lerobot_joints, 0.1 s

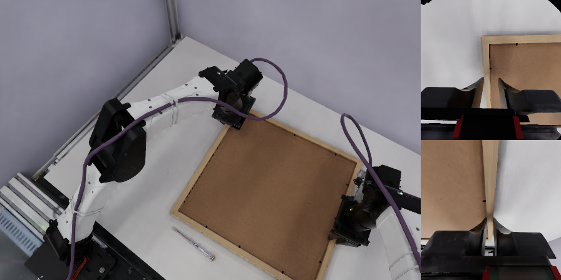R joints 11 127 101 -60 1 7, 398 -221 25, 5 0 -100, 7 -100 1, 15. L joints -15 137 122 -51 -7 -17, 518 179 50, 41 1 -91, 6 -100 2, 39. Camera 137 -6 756, 37 26 -89, 57 -82 0
{"right_j1.pos": 10.9, "right_j2.pos": 127.4, "right_j3.pos": 101.2, "right_j4.pos": -60.4, "right_j5.pos": 1.0, "right_j6.pos": 7.3, "right_grip.pos": 17, "left_j1.pos": -15.2, "left_j2.pos": 137.0, "left_j3.pos": 121.6, "left_j4.pos": -51.0, "left_j5.pos": -6.8, "left_j6.pos": -17.5, "left_grip.pos": 45}

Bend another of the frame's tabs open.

{"right_j1.pos": 10.8, "right_j2.pos": 129.4, "right_j3.pos": 99.0, "right_j4.pos": -58.8, "right_j5.pos": 1.1, "right_j6.pos": 7.7, "right_grip.pos": 0, "left_j1.pos": -14.4, "left_j2.pos": 137.2, "left_j3.pos": 120.6, "left_j4.pos": -46.4, "left_j5.pos": -7.9, "left_j6.pos": -16.7, "left_grip.pos": 46}
